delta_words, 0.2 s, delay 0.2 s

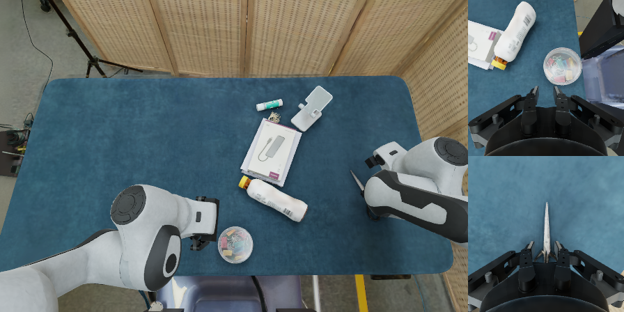R 431 819 203, -1 100 0, 90 1 44, 40. L -60 755 88, 35 93 0, -6 3 -100, 30. Camera 868, 0 93 36, 100 0 0

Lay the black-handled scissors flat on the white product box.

R right 8 down 6 near 4 tipaway 0 open 1 L left 10 down 6 near 26 tipnear 2 tipleft 1 close 1
